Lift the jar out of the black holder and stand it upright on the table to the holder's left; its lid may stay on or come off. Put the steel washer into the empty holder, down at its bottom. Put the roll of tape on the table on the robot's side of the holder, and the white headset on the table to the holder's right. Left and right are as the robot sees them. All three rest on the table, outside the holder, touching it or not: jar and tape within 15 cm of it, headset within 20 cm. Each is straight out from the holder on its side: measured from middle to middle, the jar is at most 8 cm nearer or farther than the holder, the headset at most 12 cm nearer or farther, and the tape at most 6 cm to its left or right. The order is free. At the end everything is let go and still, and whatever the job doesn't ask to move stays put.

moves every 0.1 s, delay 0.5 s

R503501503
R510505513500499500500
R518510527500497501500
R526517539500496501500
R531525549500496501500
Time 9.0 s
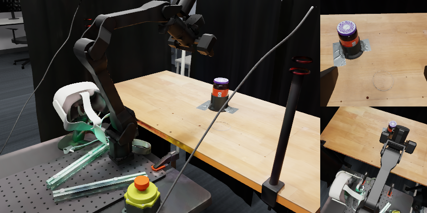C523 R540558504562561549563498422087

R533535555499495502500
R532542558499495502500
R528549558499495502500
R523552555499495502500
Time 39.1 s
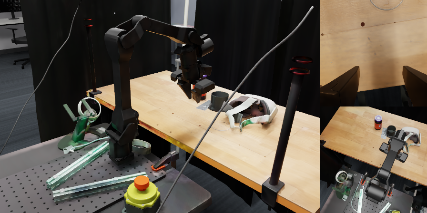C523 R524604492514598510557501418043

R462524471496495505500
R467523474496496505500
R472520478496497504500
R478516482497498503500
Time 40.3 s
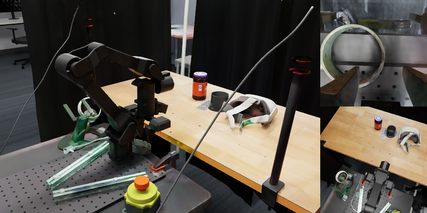C523 R489624465498600497567499426043

R500506499499501501491
R500512498499501501491
R501515498499502501500
R501515498
R502513499499501501500
R501512499
R501511499499501501500
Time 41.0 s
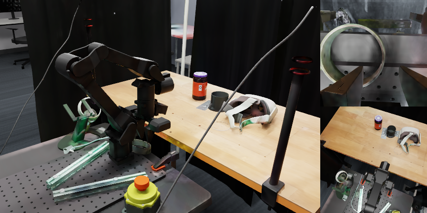C523 R489626465497600496567499425032

R500510499
R500505499500501501467
R500501499500501500467
R500500500500500500482
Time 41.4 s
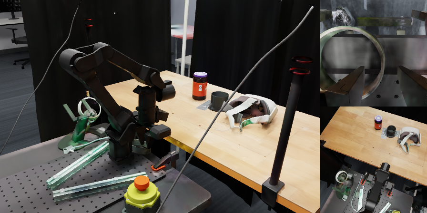C523 R489631464496600495566499424033

hold
hold
hold
R501494501
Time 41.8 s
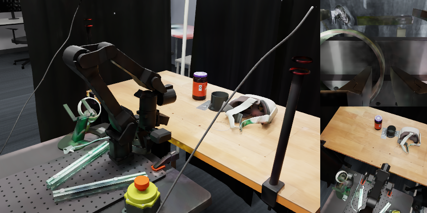C523 R489634464495600495565499424002

R501488501
R501485501
R501485501
R501485501
R501487501
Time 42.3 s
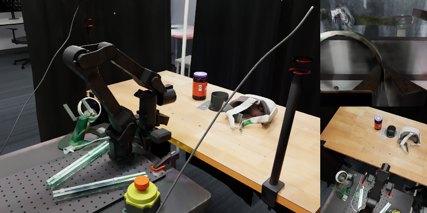C523 R490632464495600495565499424002

R501493501
hold
hold
hold
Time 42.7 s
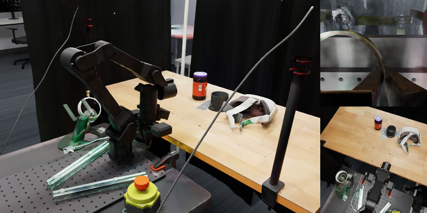C523 R490627465495600495565499424002

R502498501
R507495506
R513491512501499499499
R521487519502499498499
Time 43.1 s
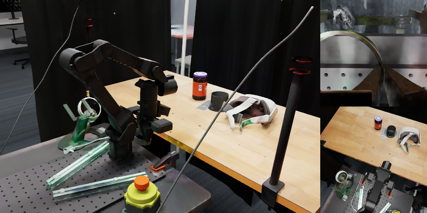C523 R490625465495600495565499424002

R528484526502499497499
R533482532502498497499
R538482538503498497499
R542484542503498497499
R545487547503498497499
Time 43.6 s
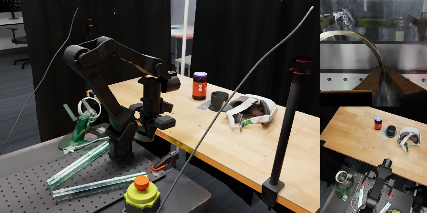C523 R495622469496600496565499424002

R546491550503497496499
R546496552504497496499
R546501553504497496499
R544505553503498497499
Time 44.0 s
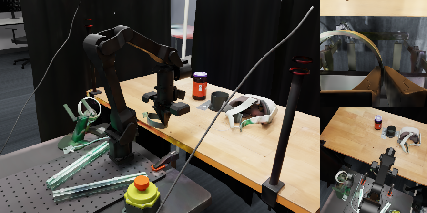C523 R510615484500600499567499426002

R541509551503498497499
R537513547503498497499
R533515544503498497499
R528516539503498497499
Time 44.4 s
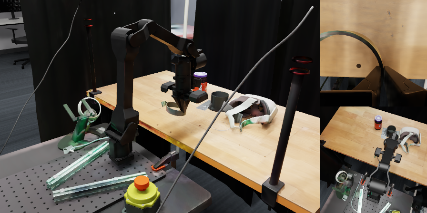C523 R528614505505600504570499429002

R522516533503498497499
R517514526502498498499
R512511520
R508507511
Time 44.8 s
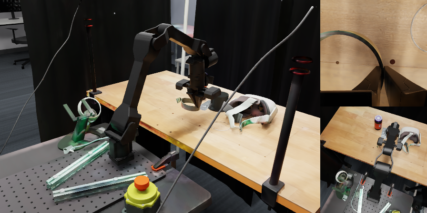C523 R544619524509599508572499431002

R504503504
hold
hold
hold
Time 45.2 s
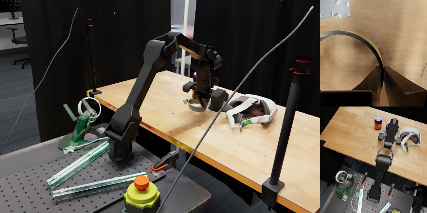C523 R551625535511599511574499433002

hold
R500505500
R500511500
R499514499
